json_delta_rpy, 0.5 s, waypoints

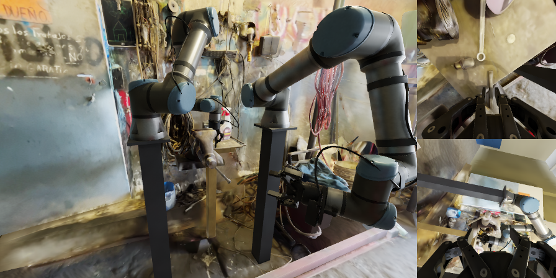R -312 -68 59, 79 61 0, -12 16 98, 88. L 250 -66 20, 0 3 -100, -59 -80 -3, 25. Camera -775 323 394, 91 -31 -29, -33 -95 0

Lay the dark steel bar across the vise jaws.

{"right": {"position": {"x": 0.0, "y": -0.1, "z": 0.0}, "rotation": {"roll": 0.0, "pitch": 0.0, "yaw": 0.1}}, "left": {"position": {"x": 0.1, "y": 0.0, "z": -6.9}, "grip": 0.29}}
